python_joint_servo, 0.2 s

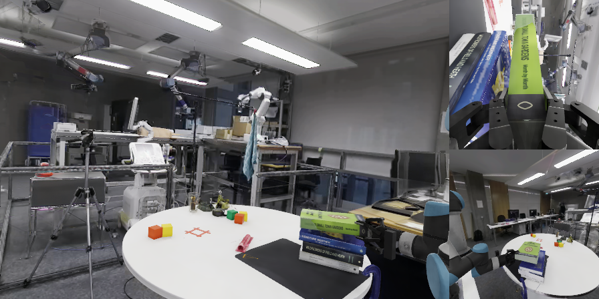R joints -244 -90 147 -50 36 85, 453 -165 191, 98 -16 -7, 7 -1 100, 42. Camera 74 917 530, 74 -67 -6, -66 -75 7
arm.servo_j([-4.258, -1.572, 2.557, -0.867, 0.620, 1.476])
arm.gripper.move(0.042)

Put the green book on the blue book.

arm.servo_j([-4.261, -1.528, 2.569, -0.921, 0.617, 1.475])
arm.gripper.move(0.003)
